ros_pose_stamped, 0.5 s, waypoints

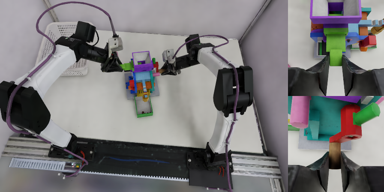R 399 -78 108, -6 87 -49, 94 21 25, 19. L 336 112 208, 18 -84 -51, -98 -21 0, 22. Camera -122 -14 829, 46 2 -89, 7 -100 1
right_pose: {position: {x: 0.3988, y: -0.0780, z: 0.1083}, orientation: {x: -0.489, y: -0.711, z: -0.395, w: 0.316}}
right_gripper: {position: 0.0193}
left_pose: {position: {x: 0.3364, y: 0.1120, z: 0.2077}, orientation: {x: 0.678, y: -0.546, z: 0.383, w: 0.310}}
left_gripper: {position: 0.0218}

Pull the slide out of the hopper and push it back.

right_pose: {position: {x: 0.3987, y: -0.0780, z: 0.1084}, orientation: {x: -0.485, y: -0.712, z: -0.397, w: 0.316}}
right_gripper: {position: 0.0000}
left_pose: {position: {x: 0.3467, y: 0.0937, z: 0.2066}, orientation: {x: 0.679, y: -0.540, z: 0.388, w: 0.310}}
left_gripper: {position: 0.0000}
